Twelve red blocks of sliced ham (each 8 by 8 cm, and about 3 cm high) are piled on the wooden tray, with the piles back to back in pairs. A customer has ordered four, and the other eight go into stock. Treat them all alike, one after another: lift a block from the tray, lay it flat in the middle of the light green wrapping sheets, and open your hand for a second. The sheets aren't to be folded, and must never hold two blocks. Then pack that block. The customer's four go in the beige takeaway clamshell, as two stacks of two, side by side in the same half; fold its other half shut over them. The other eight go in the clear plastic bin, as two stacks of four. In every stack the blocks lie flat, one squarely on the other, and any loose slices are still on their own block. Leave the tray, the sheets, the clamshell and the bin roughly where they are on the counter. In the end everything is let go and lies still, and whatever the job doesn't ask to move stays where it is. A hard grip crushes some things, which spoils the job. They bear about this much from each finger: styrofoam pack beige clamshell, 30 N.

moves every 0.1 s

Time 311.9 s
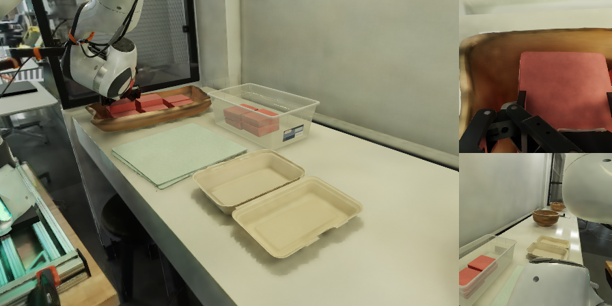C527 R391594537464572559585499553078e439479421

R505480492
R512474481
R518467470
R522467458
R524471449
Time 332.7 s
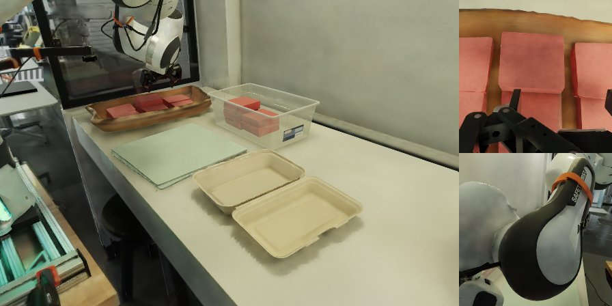C527 R428582543467578553584499554089e451483405

R466503525505502505500
R474504524504502503500
R486503519503502502500
R492505517502502501500
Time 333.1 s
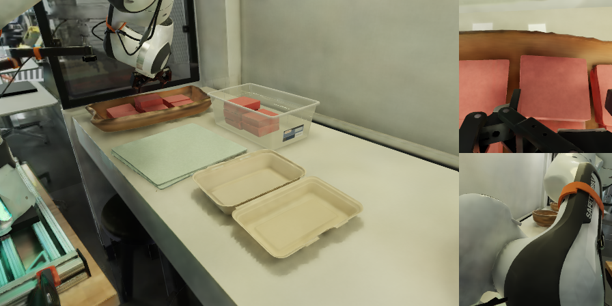C527 R418583546464576555584500554089e450484410

R496506515502502501500
R497507516502503501500
R496507516502503501500
R497507516
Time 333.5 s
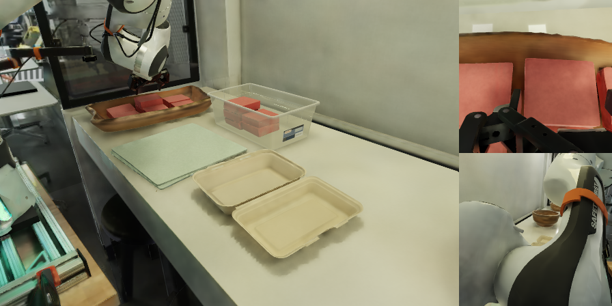C527 R416585547465575555584500554089e449485412

R498507516
R501508516
R502509515
R503507515
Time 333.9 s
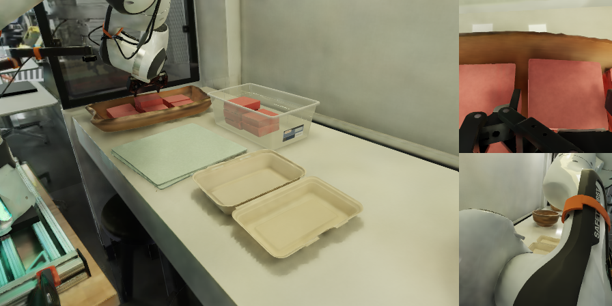C527 R414587548465575555585500553089e448486413

R504505515
R504502515
R505501514
R505501514
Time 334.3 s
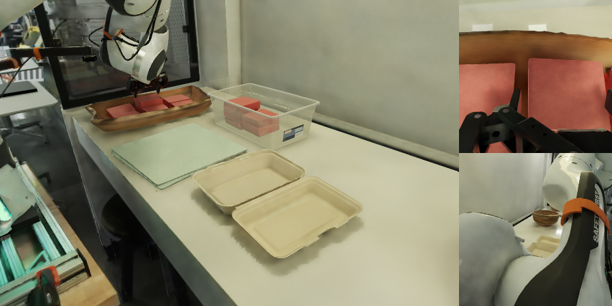C527 R414588548465575556585500553089e448486414

R505501514
R503501512
R502501509
R501501505
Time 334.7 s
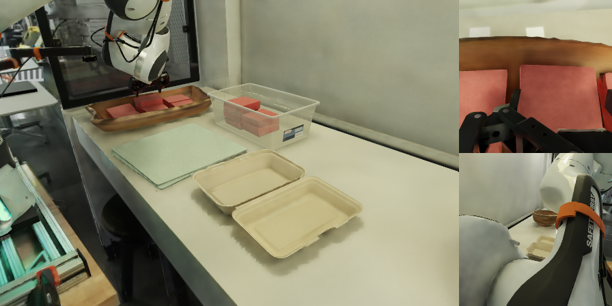C527 R415588551465574557585500552089e448488415

hold
hold
R500499498
R500499498
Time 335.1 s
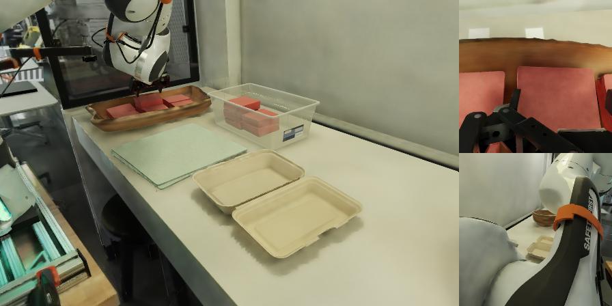C527 R415588552465574557586500552089e448489416

R500499498
R500499498
R500499498
R500499498
R500499498
R500499498
R500503497
R501506497499501500500
R500510497
R500512498
R498510499
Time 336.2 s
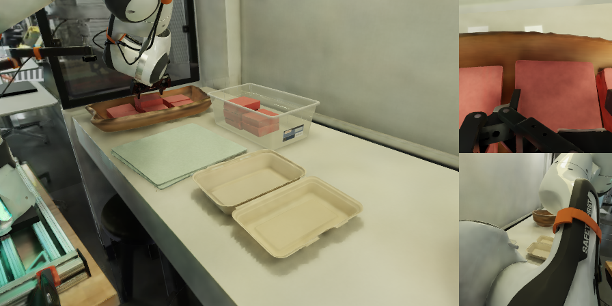C527 R416590551466575557586500551089e448489416

R496510500
R495511501
R496510501
R495511501
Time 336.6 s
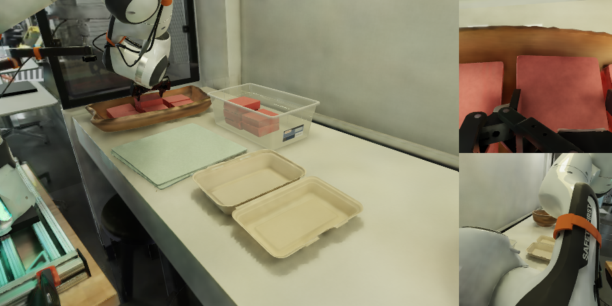C527 R416593550466575557586500551089e448490416

R496510502
R496508502
R497506503
R497504503
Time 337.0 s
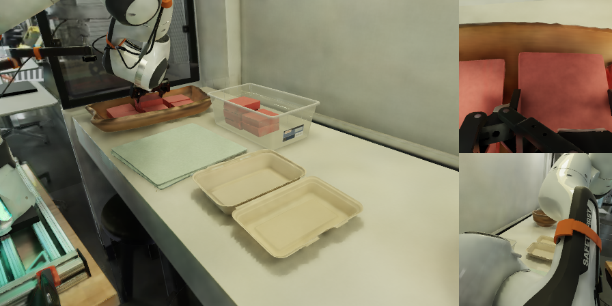C527 R416594550466575557586501551089e447491417

R498503503
R498503503
R498503503
R498503503
R499502503
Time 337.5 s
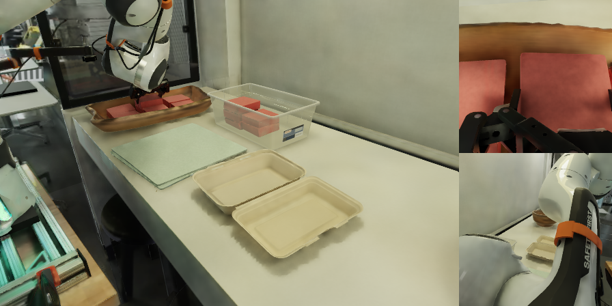C527 R415595550466575557586501551089e447491417

R500502503
R501501502
R502500501
hold
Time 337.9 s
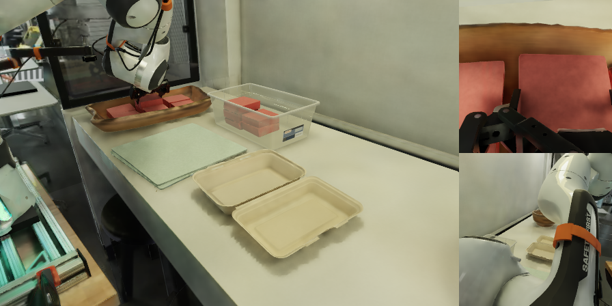C527 R415595551466575557586501551089e447492417

hold
hold
hold
hold
R499500499500500500460
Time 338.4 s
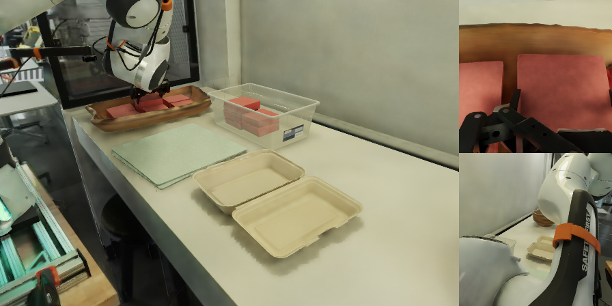C527 R415595551466574557586500551087e447492417

R499501499500500500460
R499501499500500500460
R499501499500500500460
R499501499500500500460
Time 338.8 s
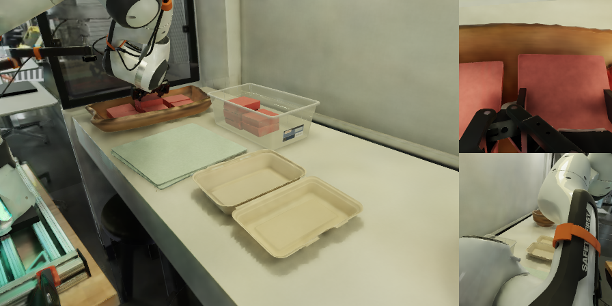C527 R415595551466574557586500551078e447492417

R499501499500500500460
R500489497
R501478496
R506468487
R511458478
R518460464
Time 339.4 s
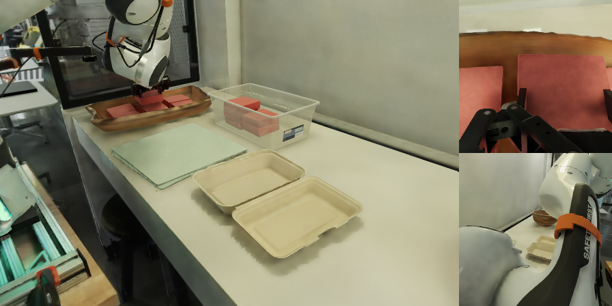C527 R417590550466573559587500550078e449489414

R522466453
R522478445
R521485443498498499490
R518490443498497499490
